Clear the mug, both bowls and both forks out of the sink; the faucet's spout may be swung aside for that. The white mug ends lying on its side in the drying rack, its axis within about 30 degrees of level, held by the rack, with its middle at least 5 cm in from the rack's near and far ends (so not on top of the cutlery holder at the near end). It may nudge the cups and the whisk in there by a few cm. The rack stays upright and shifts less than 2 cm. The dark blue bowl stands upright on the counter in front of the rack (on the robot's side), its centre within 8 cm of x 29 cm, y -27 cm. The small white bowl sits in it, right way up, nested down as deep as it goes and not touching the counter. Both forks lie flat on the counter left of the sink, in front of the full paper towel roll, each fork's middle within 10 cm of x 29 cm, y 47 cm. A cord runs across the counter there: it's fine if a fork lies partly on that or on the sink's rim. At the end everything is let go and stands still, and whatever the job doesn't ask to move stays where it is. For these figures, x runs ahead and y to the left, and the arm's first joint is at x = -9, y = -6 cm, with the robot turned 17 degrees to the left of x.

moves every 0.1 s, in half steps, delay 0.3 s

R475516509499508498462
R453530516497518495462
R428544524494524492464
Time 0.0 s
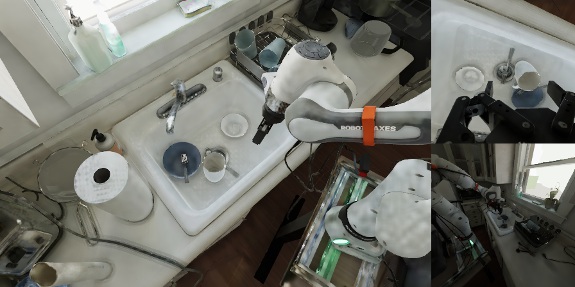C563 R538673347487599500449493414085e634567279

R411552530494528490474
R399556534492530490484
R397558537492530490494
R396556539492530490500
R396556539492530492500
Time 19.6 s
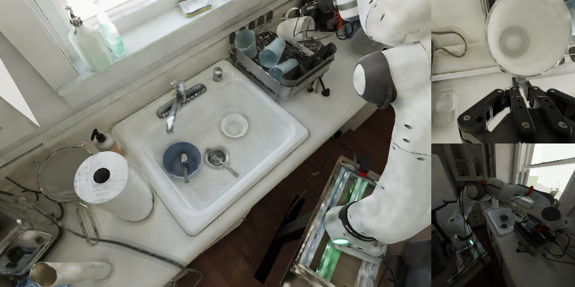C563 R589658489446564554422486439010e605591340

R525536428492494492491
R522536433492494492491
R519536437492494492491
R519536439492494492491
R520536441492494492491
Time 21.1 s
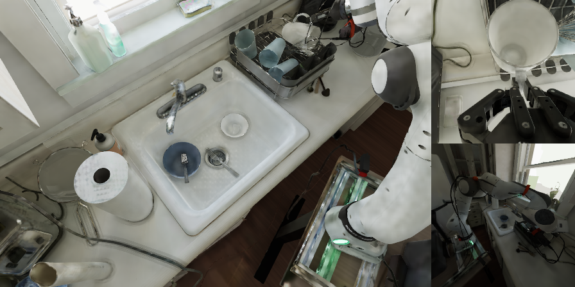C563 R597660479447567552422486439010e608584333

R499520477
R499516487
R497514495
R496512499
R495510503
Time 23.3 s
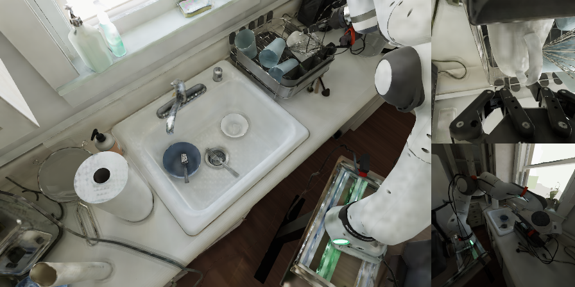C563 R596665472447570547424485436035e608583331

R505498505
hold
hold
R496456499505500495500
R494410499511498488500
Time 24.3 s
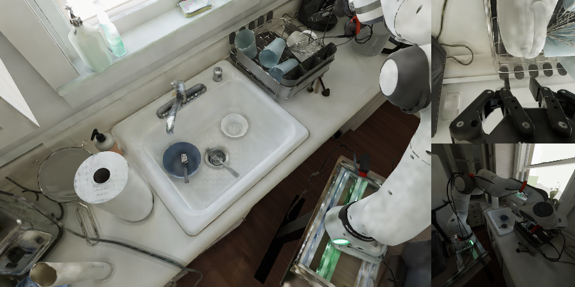C563 R597649475452570554423496437035e609579326

R443472396486516490500
R446494392485516492500
R448506391483516492500
R450516389485514494500
R450520391484510496500
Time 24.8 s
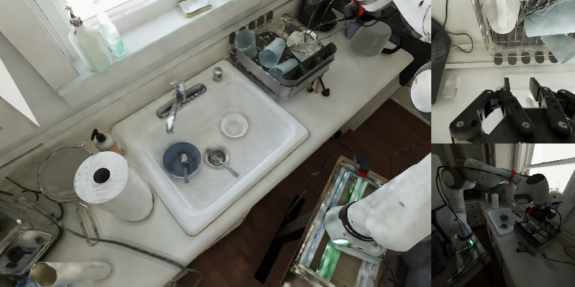C563 R587633466463574556417501444035e611572313

R448526391486508499500
R447530393487504501500
R447536393487504501500
R449540395487502501500
R451544396488502499500
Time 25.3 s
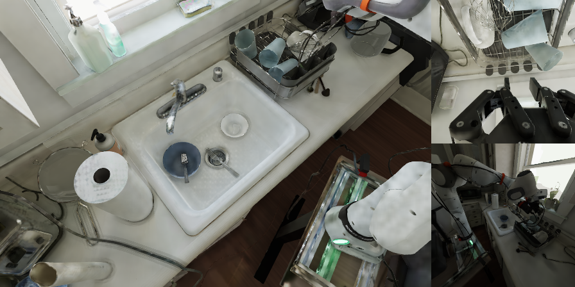C563 R577634451471581552412500452035e618568303

R450546398490502500500
R452550398490502500500
R454550401488502499500
R455552403488504499500
R457550405486504499500
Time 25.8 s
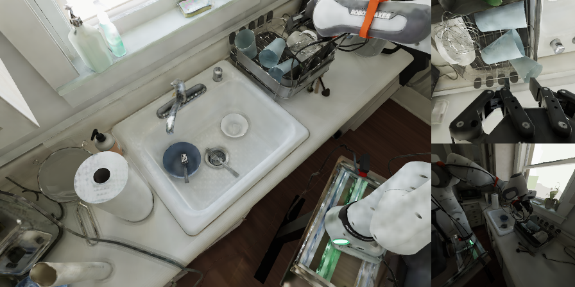C563 R566640434473584547411496456035e622567296

R456552407486504497500
R458552408486504497500
R458554410486504497500
R459554412486504497500
R459554414487504495500
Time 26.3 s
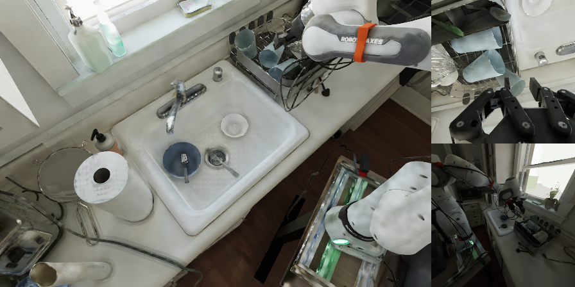C563 R555648421474587541409492459035e624566292

R459556414487504495500
R456556416487502495500
R454558417487502495500
R453558421487502495500
R453560423489504495500
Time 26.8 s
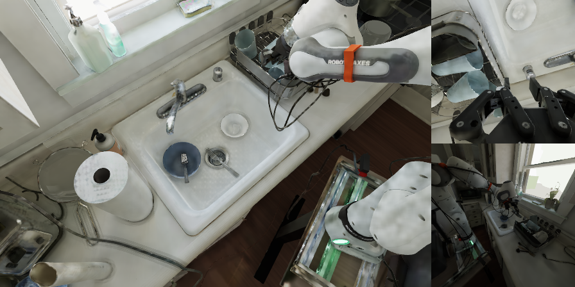C563 R544656408475590535408489463035e622566291

R450564426489504495500
R449564430489504495500
R446566434489504495500
R445566436489502495500
R445566436489502495500
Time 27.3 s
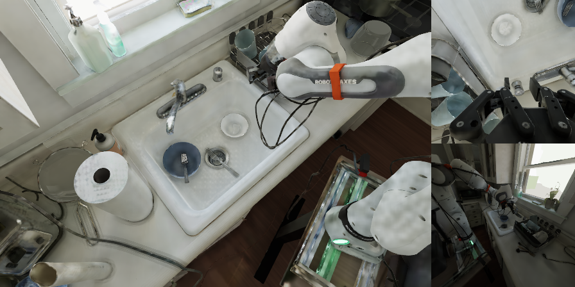C563 R534665395476593529407487467035e619566291

R443566437488504497500
R443566437488504497500
R441566437488504497500
R439564436486504497500
R439564438486504497500
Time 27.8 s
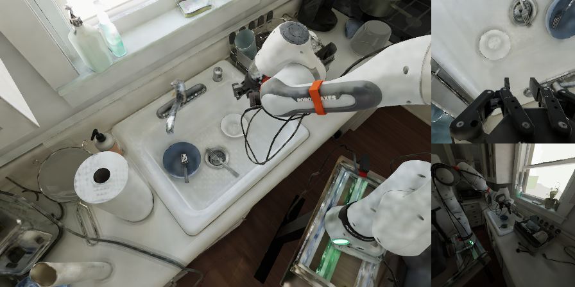C563 R524674386478595524406486470035e614567293

R436562441488504499500
R435564445488504499500
R436566448488504497500
R436570448488506497500
R438572450486506497500
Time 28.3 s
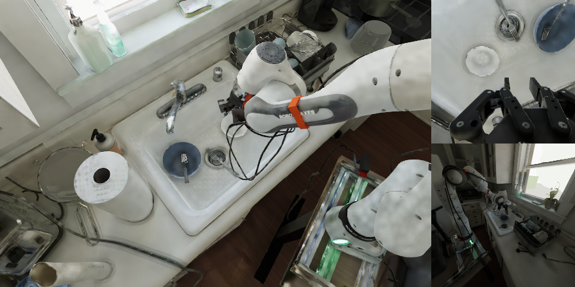C563 R512685373479596518405484474035e606568296

R437576452486506497500
R439578455486504497500
R440582457486504497500
R443586462486504497500
R445588464488504497500
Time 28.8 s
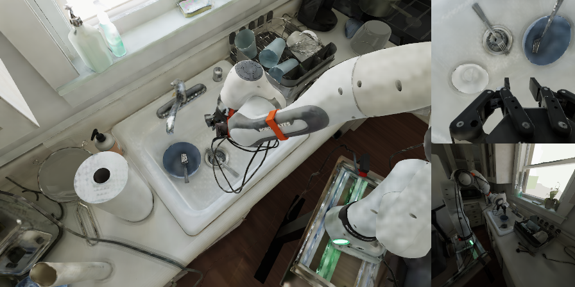C563 R501696364481597511404483479035e596572300

R450592469490504498500
R451596472494502499500
R466572479
R471570485
R476562488
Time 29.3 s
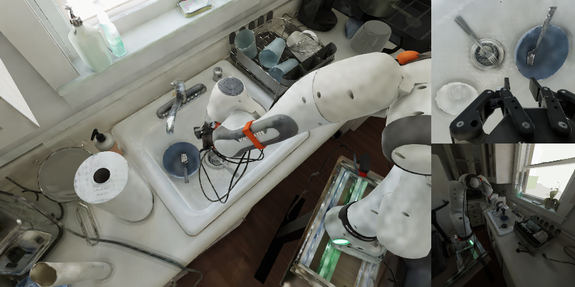C563 R493709359481598506403483483035e585577304

R478560489
R484546490
R486542490
R490538491
R492536492
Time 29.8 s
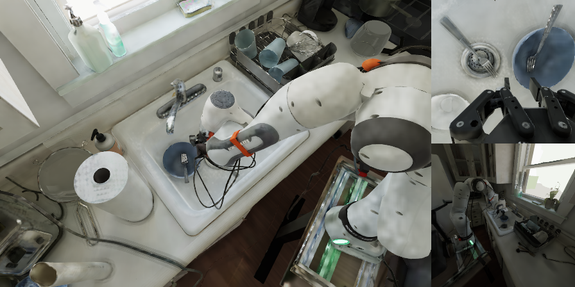C563 R488721357481598506403482483035e577584308

R492534492
R494532492
R494530490
R494528490
R494528490
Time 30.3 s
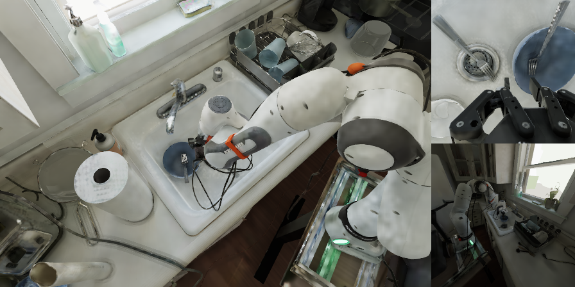C563 R486726357481598506403482484035e574587310

R494522490
R496516491
R498512491
R498508489
R500508490
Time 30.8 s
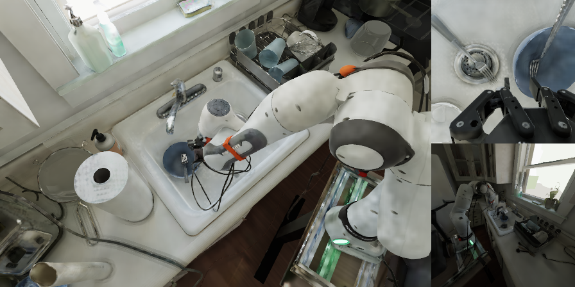C563 R486729358481598506403482484035e571589311

R500506490
R501506494
R501502496
hold
hold
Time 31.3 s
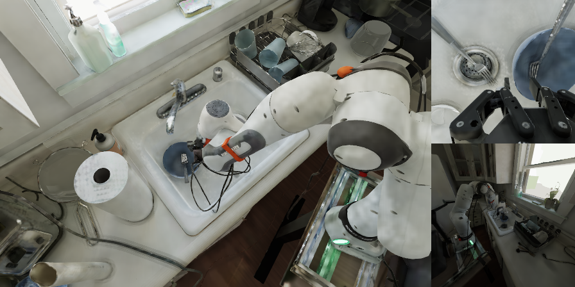C563 R485730356482598505403483484035e571589311

hold
R497522503
R495540503
R493552504
R491546504
R488540505
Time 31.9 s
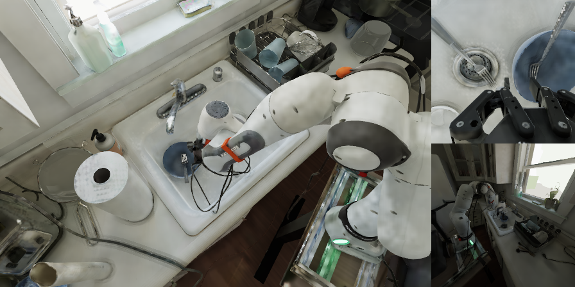C563 R485732356482598505403483483035e570591311

R486534505
R488528505
R488526505
R491524504
R491522504
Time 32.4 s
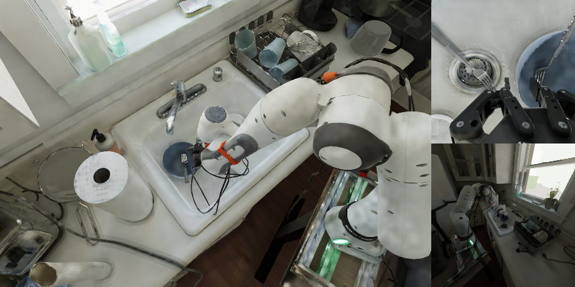C563 R485739356483598505403484483035e566595313

R491520504
R491520504
R493514504
R493508502
R495504503
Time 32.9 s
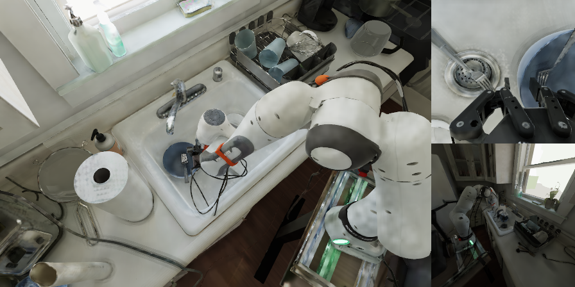C563 R484743357483598505403484483035e564598314

R496500501
R496500501
hold
hold
hold
hold
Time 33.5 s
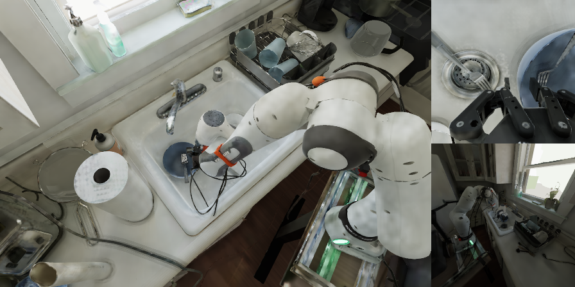C563 R483744357482598505403483483035e563599315

hold
hold
R501500502500498500466
R502498500500498500466
R502498500500500500469
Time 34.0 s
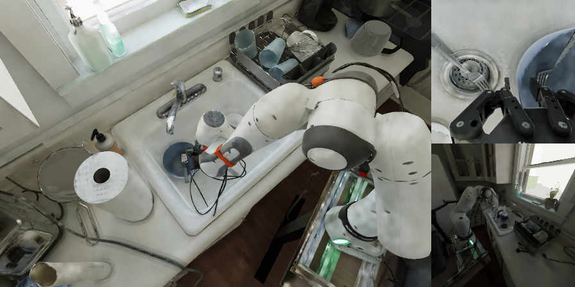C563 R483745357482598505403483483035e563599315

R500498500500500500479
R500498500500500500489
hold
hold
hold
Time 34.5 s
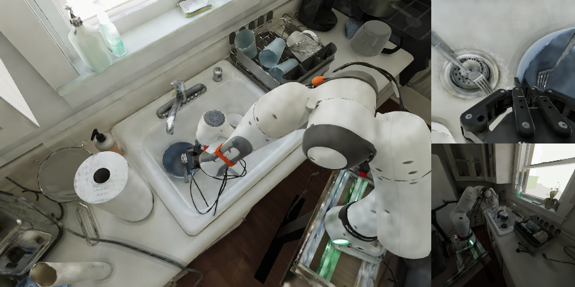C563 R483745357482598505403483483003e565598315

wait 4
R510454500
R520410503
R541370500
R567344495
R568376490
R588380484
R602386479
R614380478499500494498
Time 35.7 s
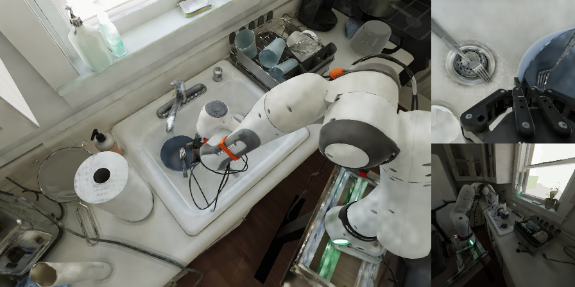C563 R484728359479598506403481483003e572590311

R621368477
R598398478
R602398479
R608398479
R623394484
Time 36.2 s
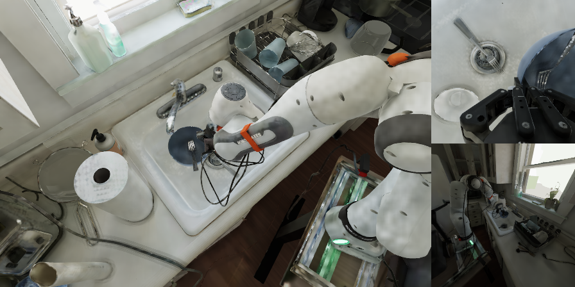C563 R497708358480598506403481483003e588576304

R637388487
R610414487
R604430488
R598446486
R603456492
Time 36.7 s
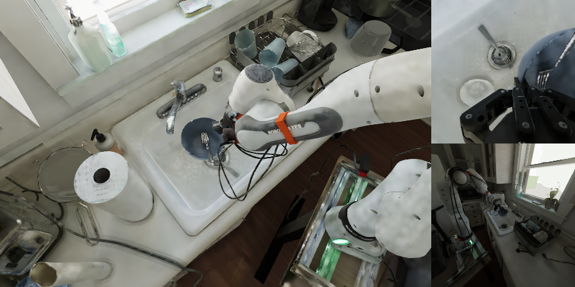C563 R513690358481598506403482483003e606568294

R608456495
R613460498
R615462499
R615468499
R615472499
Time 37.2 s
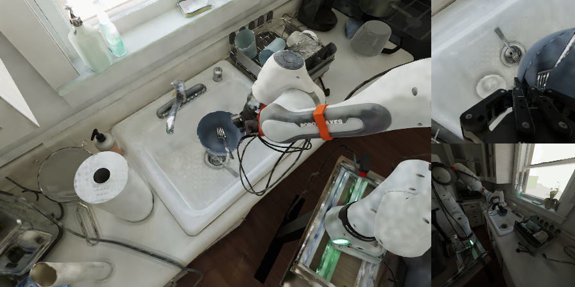C563 R528682358481598506403483483003e621566286

R615480499
R615486501
R613490500
R611492500
R611494502
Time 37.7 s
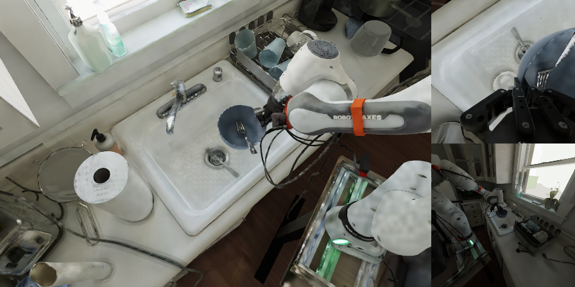C563 R547678361482598506403483483003e633567277

R608494503
R608494505
R605496507
R602496510
R602498512
